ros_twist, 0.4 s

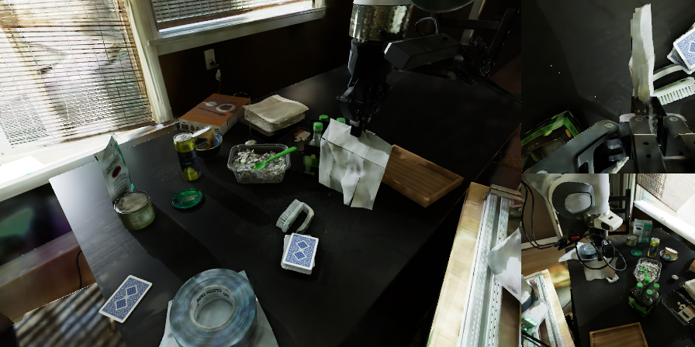R 350 -16 262, 0 3 -100, 32 95 2, 9. Camera 194 497 534, 50 -63 -60, -80 -60 -4

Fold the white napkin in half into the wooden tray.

twist: {linear: {x: -0.046, y: -0.103, z: -0.009}, angular: {x: 0.00, y: 0.00, z: 0.00}}
gripper: {position: 0.000}
